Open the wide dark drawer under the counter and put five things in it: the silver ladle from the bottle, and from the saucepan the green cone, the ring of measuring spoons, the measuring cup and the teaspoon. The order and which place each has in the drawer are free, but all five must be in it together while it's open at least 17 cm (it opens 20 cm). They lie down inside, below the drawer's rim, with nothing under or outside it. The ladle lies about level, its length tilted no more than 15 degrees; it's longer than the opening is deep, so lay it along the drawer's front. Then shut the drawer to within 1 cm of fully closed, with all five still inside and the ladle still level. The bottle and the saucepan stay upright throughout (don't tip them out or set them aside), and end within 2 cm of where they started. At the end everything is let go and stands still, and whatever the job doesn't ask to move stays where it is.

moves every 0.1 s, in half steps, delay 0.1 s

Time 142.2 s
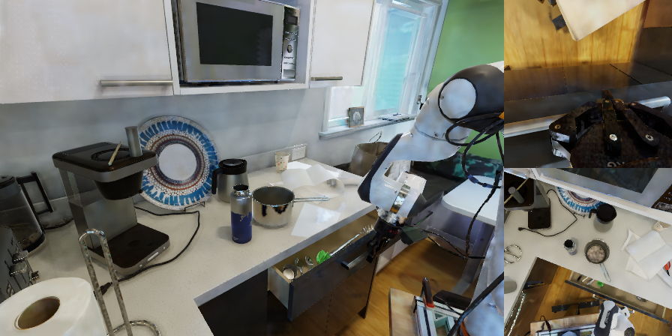C521 R608663432471596497421474444000e615509365

R454500622527506511500
R468500603521504506500
R473500597516502502500
R478500589509502499500
R483502579506502498500
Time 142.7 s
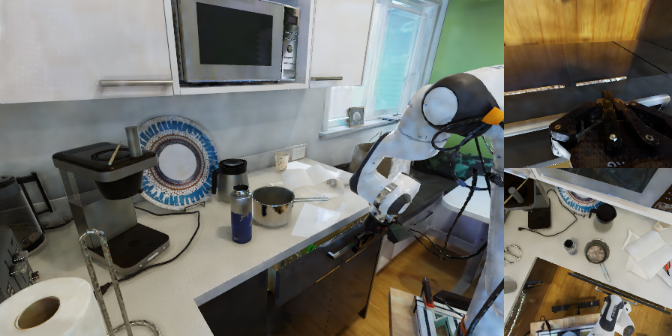C521 R600663444464593509421475443000e610511369

R482502574
R484502570
R484504566
R483504562
R484502559
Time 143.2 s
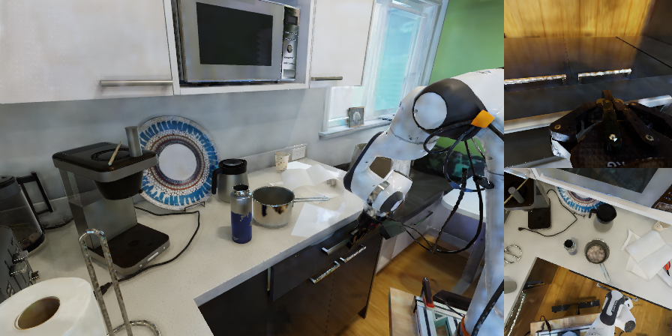C521 R597663450465593511422477442000e607513371

R484502556
R486502555
R486502555
R490502550
R491502544
